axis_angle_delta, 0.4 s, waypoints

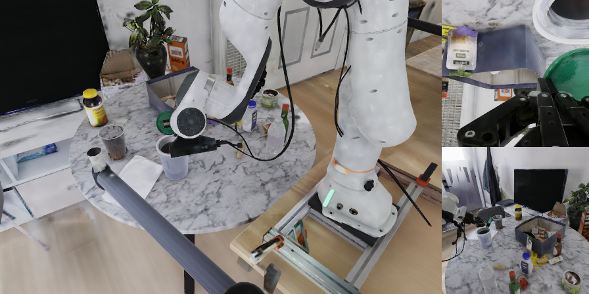R 530 173 200, 71 -42 -57, 51 86 0, 2. Camera -185 681 827, 54 -53 -65, -70 -71 0

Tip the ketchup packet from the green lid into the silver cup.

position: -2.7 -1.2 1.6; rotation: 0.17 0.93 0.32 7.5; gripper: 0.0
